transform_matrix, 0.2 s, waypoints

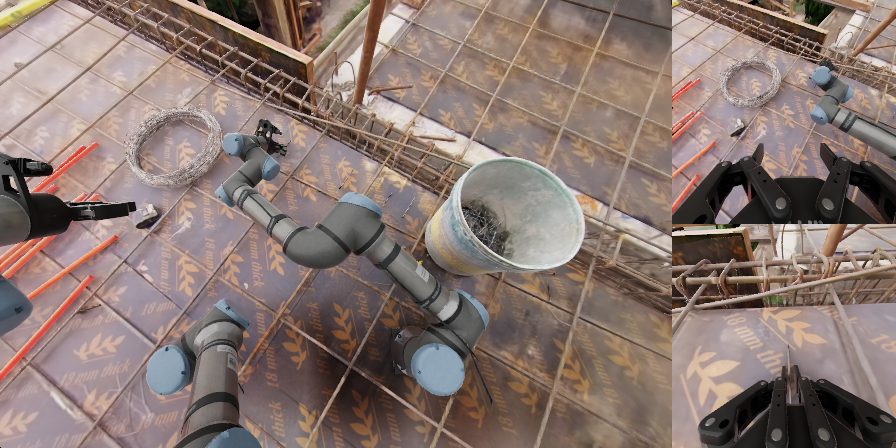R 823 149 15, 53 -31 -79, -54 -84 -3, 15. L 376 397 426, 48 -1 -88, -3 -100 0, 87. Camera 178 -109 886, 30 2 -95, -1 -100 -3
right matrix: 0.654 -0.537 0.533 0.823 -0.440 -0.843 -0.310 0.149 0.616 -0.031 -0.787 0.015; gripper: 0.015
left matrix: 0.876 -0.034 0.481 0.376 -0.032 -0.999 -0.013 0.397 0.481 -0.004 -0.877 0.426; gripper: 0.087

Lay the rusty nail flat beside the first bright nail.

right matrix: 0.655 -0.537 0.531 0.817 -0.441 -0.843 -0.309 0.140 0.614 -0.032 -0.789 0.052
left gripper: 0.088
